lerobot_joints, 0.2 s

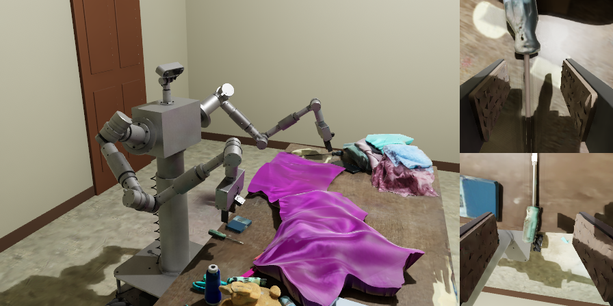R joints 149 -68 -88 -72 59 131 24, 570 -338 127, -16 16 -98, 11 -98 -17, 54. L joints 51 82 -130 -82 1 107 -11, 586 775 52, 29 19 -94, 56 -83 0, 38. Torso joints 114. Base. Camera 1256 -1458 846, -49 80 -34, 85 52 0
{"right_j1.pos": 149.0, "right_j2.pos": -67.8, "right_j3.pos": -88.0, "right_j4.pos": -71.5, "right_j5.pos": 59.5, "right_j6.pos": 131.4, "right_j7.pos": 23.8, "right_grip.pos": 69, "left_j1.pos": 51.0, "left_j2.pos": 82.4, "left_j3.pos": -130.5, "left_j4.pos": -81.6, "left_j5.pos": 0.8, "left_j6.pos": 106.9, "left_j7.pos": -11.4, "left_grip.pos": 49, "t1.pos": 114.1, "forward.pos": 0.0, "left.pos": 0.0, "turn_left.pos": 0.0}

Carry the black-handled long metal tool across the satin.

{"right_j1.pos": 149.0, "right_j2.pos": -67.8, "right_j3.pos": -88.0, "right_j4.pos": -71.5, "right_j5.pos": 59.5, "right_j6.pos": 131.4, "right_j7.pos": 23.8, "right_grip.pos": 69, "left_j1.pos": 51.3, "left_j2.pos": 82.8, "left_j3.pos": -130.5, "left_j4.pos": -81.1, "left_j5.pos": 0.9, "left_j6.pos": 106.0, "left_j7.pos": -11.4, "left_grip.pos": 49, "t1.pos": 114.1, "forward.pos": 0.0, "left.pos": 0.0, "turn_left.pos": 0.0}
